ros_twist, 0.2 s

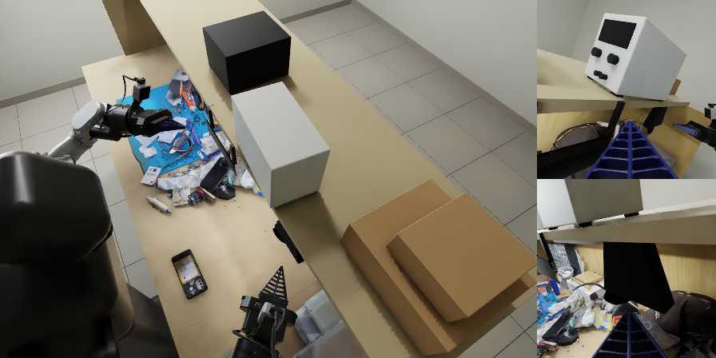R 393 -204 366, 72 70 2, 69 -71 -16, 0. L 337 243 459, 66 -71 25, -74 -54 41, 0. Camera 261 -369 1060, 28 48 -83, 87 -49 1

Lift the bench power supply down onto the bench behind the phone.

right_twist: {linear: {x: 0.002, y: 0.033, z: 0.045}, angular: {x: -0.19, y: 0.08, z: 0.31}}
right_gripper: {position: 0.000}
left_twist: {linear: {x: 0.006, y: -0.042, z: 0.028}, angular: {x: 0.38, y: -0.16, z: -0.24}}
left_gripper: {position: 0.000}
